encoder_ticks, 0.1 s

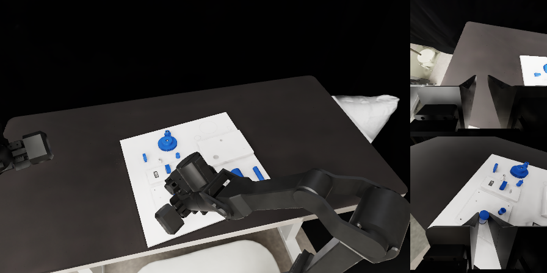R joints 38 85 34 5 0 0, 290 -27 53, 56 42 -71, 60 -80 0, 12. L joints 10 82 74 -45 -1 -2, 370 318 201, 58 12 -81, 21 -98 1, 22. Camera -122 -4 708, 67 -16 -72, -23 -97 0
2479,3011,2437,2106,2054,2053,12,2163,2984,2886,1533,2038,2024,22

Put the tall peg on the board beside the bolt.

2478,3019,2431,2119,2051,2054,6,2163,2984,2886,1533,2038,2024,22
